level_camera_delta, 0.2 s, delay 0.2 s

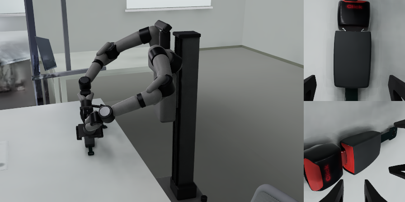R -326 754 1690, 13 75 -65, 11 -66 -74, 21. L -301 767 1589, -14 75 64, 97 -1 23, 75. Base. Camera 825, 0 34 94, 100 0 0

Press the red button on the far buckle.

R500503489500497503499 L500501493500501500501 B500500500
